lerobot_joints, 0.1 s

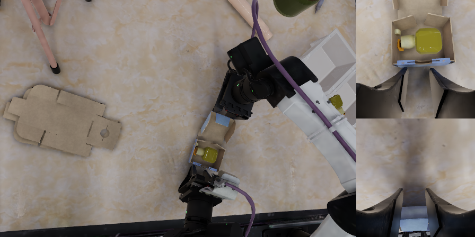R joints 28 132 109 -68 1 50, 362 -88 23, -2 -1 -100, -38 -92 1, 35. L joints -74 100 39 17 -43 -32, 204 -20 24, 80 -32 -51, -37 -93 -1, 34. Camera 302 199 703, 5 -24 -97, -1 -97 24
{"right_j1.pos": 27.8, "right_j2.pos": 131.5, "right_j3.pos": 108.6, "right_j4.pos": -67.5, "right_j5.pos": 1.0, "right_j6.pos": 50.1, "right_grip.pos": 38, "left_j1.pos": -73.9, "left_j2.pos": 100.1, "left_j3.pos": 39.1, "left_j4.pos": 17.3, "left_j5.pos": -43.0, "left_j6.pos": -31.9, "left_grip.pos": 38}

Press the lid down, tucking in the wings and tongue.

{"right_j1.pos": 27.8, "right_j2.pos": 131.1, "right_j3.pos": 108.6, "right_j4.pos": -67.9, "right_j5.pos": 0.8, "right_j6.pos": 50.2, "right_grip.pos": 37, "left_j1.pos": -73.9, "left_j2.pos": 100.1, "left_j3.pos": 39.1, "left_j4.pos": 17.3, "left_j5.pos": -43.0, "left_j6.pos": -31.9, "left_grip.pos": 37}
